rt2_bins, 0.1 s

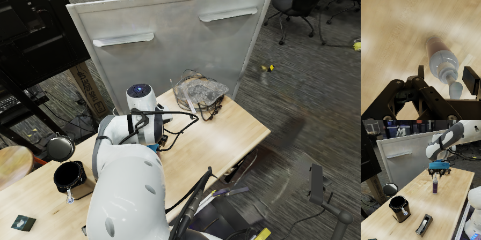R 374 -158 180, -1 0 -100, 89 45 -1, 54. Camera 7 -6 946, 42 -35 -84, -64 -77 0

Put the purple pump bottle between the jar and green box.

0 128 128 128 128 128 128 92
